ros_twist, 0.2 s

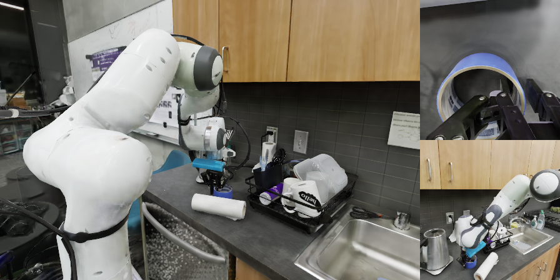R 579 309 23, -2 -1 -100, -36 93 -1, 27. Camera -92 -414 507, 65 73 -24, 75 -67 -1

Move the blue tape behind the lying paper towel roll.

twist: {linear: {x: 0.002, y: 0.000, z: 0.008}, angular: {x: 0.00, y: 0.00, z: 0.00}}
gripper: {position: 0.000}
